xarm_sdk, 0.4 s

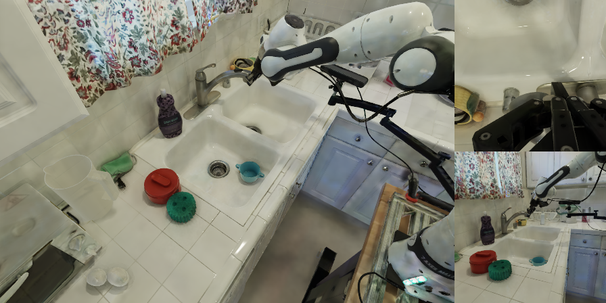R 771 -338 166, 46 -10 -88, 17 99 -3, 0. Camera 344 476 766, 36 -54 -76, -83 -56 0
arm.set_servo_cartesian([770.8, -338.4, 166.2, -178.2, 28.2, 171.3])
arm.set_gripper_position(3)

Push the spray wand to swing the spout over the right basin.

arm.set_servo_cartesian([785.2, -349.6, 167.1, -180.0, 29.7, 172.0])
arm.set_gripper_position(0)
